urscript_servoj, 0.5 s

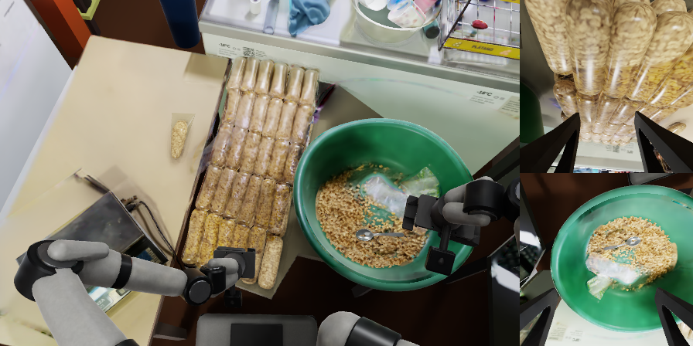R joints -38 114 -19 -116 5 -75 -79, 296 -373 396, -2 -8 -100, 28 96 -8, 90. L joints -82 41 -119 -128 -67 21 -51, 295 37 145, 50 -9 -86, 6 100 -7, 49. Camera 58 -38 1216, 40 2 -92, 3 -100 -2
servoj([-0.6718, 1.9906, -0.3269, -2.0205, 0.0916, -1.3016, -1.3763]) # right
rq_move(1) # right
servoj([-1.4258, 0.7148, -2.0684, -2.2316, -1.1685, 0.3737, -0.8907]) # left
rq_move(115) # left

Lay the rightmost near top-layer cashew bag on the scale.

rq_move(2) # right
servoj([-1.3860, 0.6114, -2.0768, -2.2164, -1.2486, 0.3384, -0.9700]) # left
rq_move(112) # left
